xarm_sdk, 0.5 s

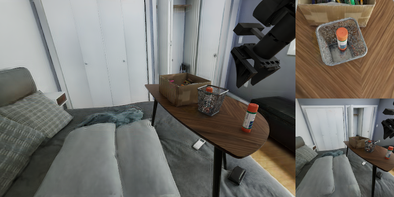R 360 35 171, 59 3 -81, 4 -100 0, 65. Camera 42 482 316, 88 -28 -40, -31 -95 -2
arm.set_servo_cartesian([360.2, 34.6, 171.2, -179.7, -35.9, 2.3])
arm.set_gripper_position(746)

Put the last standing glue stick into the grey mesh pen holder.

arm.set_servo_cartesian([285.7, 24.7, 153.6, -179.8, -33.7, 5.0])
arm.set_gripper_position(848)
